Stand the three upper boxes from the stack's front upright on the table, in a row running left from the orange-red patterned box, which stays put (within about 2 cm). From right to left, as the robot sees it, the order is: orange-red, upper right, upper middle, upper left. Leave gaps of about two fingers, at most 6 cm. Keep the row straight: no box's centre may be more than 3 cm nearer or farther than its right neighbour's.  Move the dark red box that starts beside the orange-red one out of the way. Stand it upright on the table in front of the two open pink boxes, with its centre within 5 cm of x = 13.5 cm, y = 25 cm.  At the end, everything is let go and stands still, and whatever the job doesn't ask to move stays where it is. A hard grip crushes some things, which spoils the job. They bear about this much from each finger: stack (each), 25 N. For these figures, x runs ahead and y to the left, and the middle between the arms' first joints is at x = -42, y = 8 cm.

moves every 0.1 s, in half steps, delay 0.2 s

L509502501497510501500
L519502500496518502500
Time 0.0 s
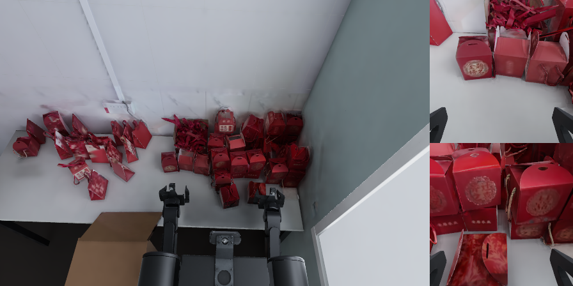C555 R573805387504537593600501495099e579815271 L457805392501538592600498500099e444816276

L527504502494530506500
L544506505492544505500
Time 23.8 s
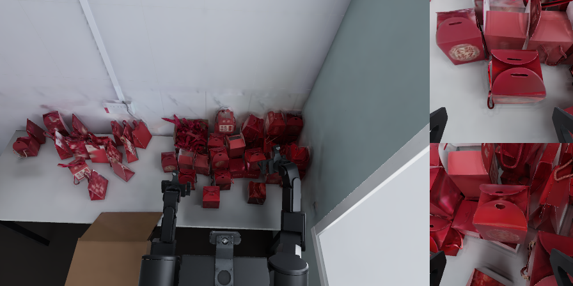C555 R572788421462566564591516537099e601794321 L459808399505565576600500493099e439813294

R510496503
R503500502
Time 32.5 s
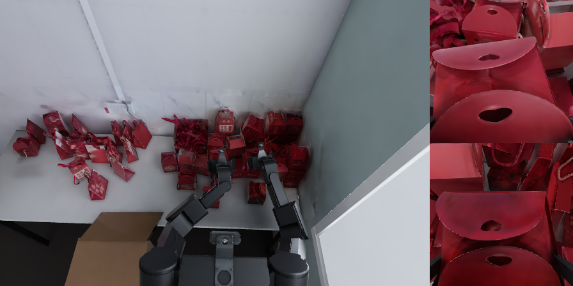C555 R561795428487573567598499520087e601787330 L511797423495565576600500506089e457788345

R386504409507496504500 L414496410502518497500
R384504398506496506500e456548465 L414498410502518497500
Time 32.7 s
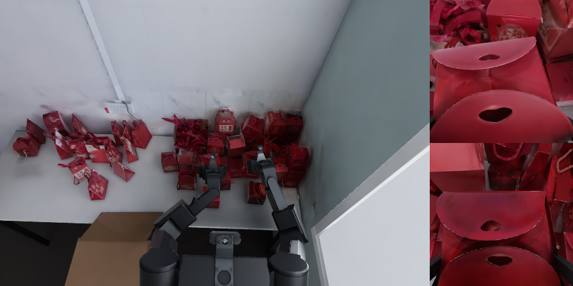C555 R559796422489573568598498518087e600790327 L500798415498565576600501501089e444791339

R401508392508504507500e457548456 L407500410501516498500
R419514389507510504500 L401496416503516499500
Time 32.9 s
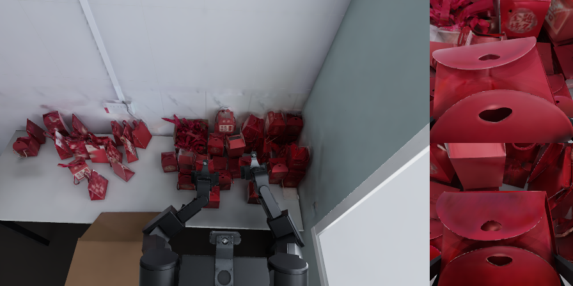C555 R550796413490571570599498516087e596795323 L492799406504565576600501494089e432793332

R426546405496506507500 L414520430504512498500
R438568428488500505500 L430548442501508498500
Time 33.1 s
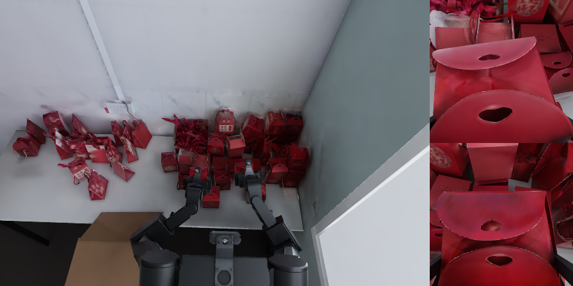C555 R544797404495568573599497510087e593800318 L483800397509566575599501487089e420793323

R469586463483500501500 L460582465
R481598484480500502500 L482592487
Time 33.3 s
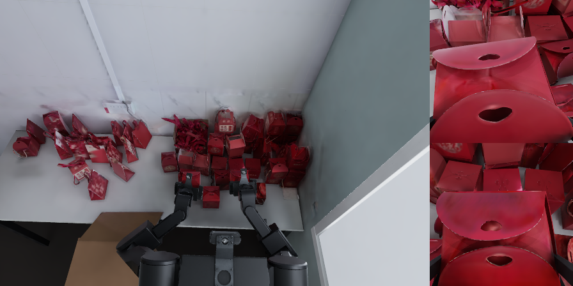C555 R538802395495569572600499508087e589804313 L475803391513564576598501483089e410792314

R489608496478500498500 L487602502
R490610494476500497500 L487614502495494501500
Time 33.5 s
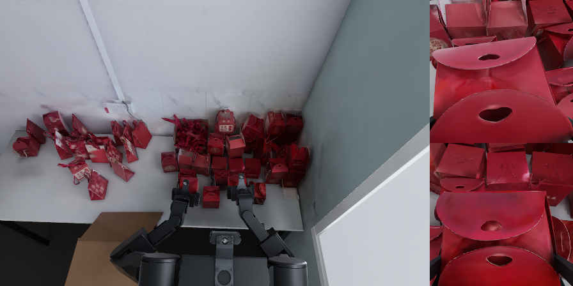C555 R537809392495572569600499508087e588807309 L473810387515563576598500480089e406793307

R490586494480500498500 L493594500493494500500
R487566495486500501500 L494576499493496500500
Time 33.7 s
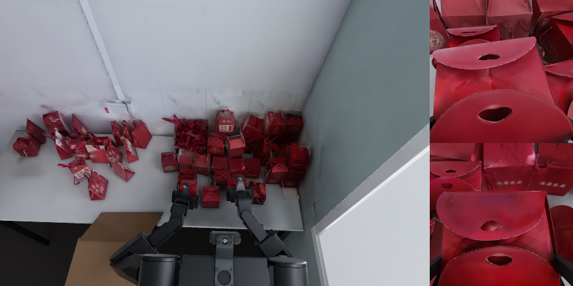C555 R537818392496576565600500507087e587807308 L472818388515562577598501480089e407794304

R484548495492498502500 L495548504
R486542492493498500500 L496544500496496500500
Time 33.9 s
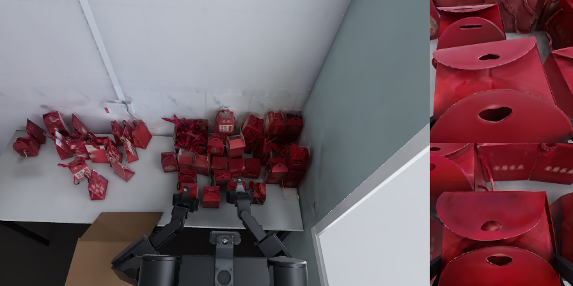C555 R537824392497579562600499507087e587808307 L472826388514563576598501481089e408796302

R488532493493500500500 L498530499e515516486
R487520495 L501520498
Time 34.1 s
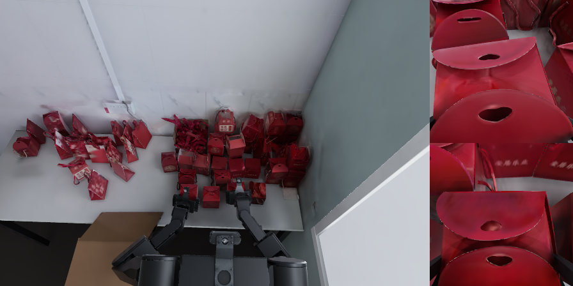C555 R537827392496579561600499507087e586808307 L471829388514563576598502481089e408797301

R485514494496498502514 L497510501497496498514
R485512494496498502514 L493508503498496499511
